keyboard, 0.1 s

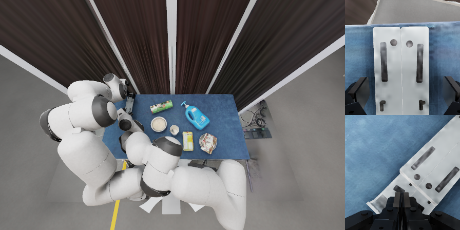R -413 861 340, -39 79 48, 76 -2 65, 1. L -410 857 525, 1 99 15, 100 0 -3, 72. Camera 898, -1 93 38, 100 1 0

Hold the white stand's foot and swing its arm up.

R> f2 x1 L> f1
